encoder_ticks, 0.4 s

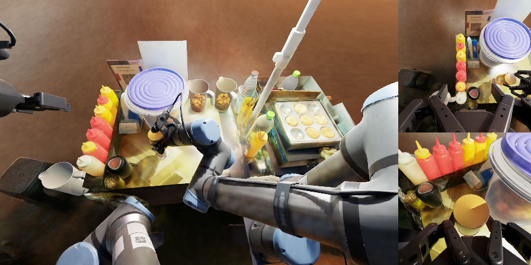R joints -30 -98 -133 4 90 -2, 399 119 162, 35 60 -72, 87 -49 1, 64. L joints -45 -52 -112 -85 70 41, 371 349 412, 49 -2 -87, -2 -100 2, 88. Camera 73 -6 752, 50 -8 -86, -9 -100 3
1704,939,540,2097,3073,2027,64,1530,1451,778,1081,2839,2509,88

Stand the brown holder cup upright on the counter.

1709,1027,577,1883,3049,1902,63,1530,1451,778,1081,2839,2509,88
